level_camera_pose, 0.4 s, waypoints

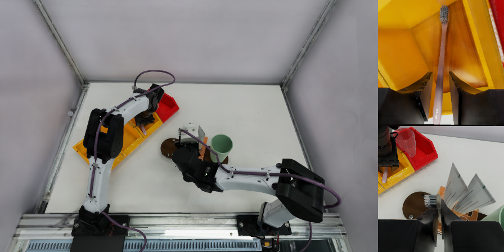R 8 698 402, -11 20 97, 99 -5 12, 5. L -211 829 559, -44 84 31, 86 29 42, 27. Camera 862, 2 83 55, 100 -3 0
R502675351489520597599495512005 L447707390456584531586529542027

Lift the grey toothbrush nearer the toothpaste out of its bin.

R501675351488521597599496513000 L447708389457585531586528542026
